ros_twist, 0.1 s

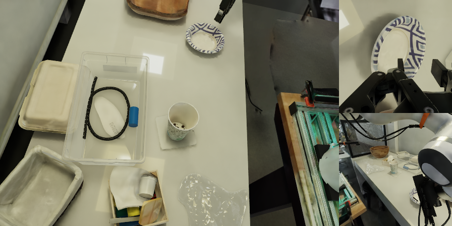R 358 -530 100, 36 57 -74, 36 64 68, 45. Camera 631 216 751, -13 -46 -88, -99 -1 15

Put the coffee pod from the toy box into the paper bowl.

twist: {linear: {x: 0.043, y: 0.114, z: 0.029}, angular: {x: -0.14, y: 0.03, z: 0.36}}
gripper: {position: 0.045}
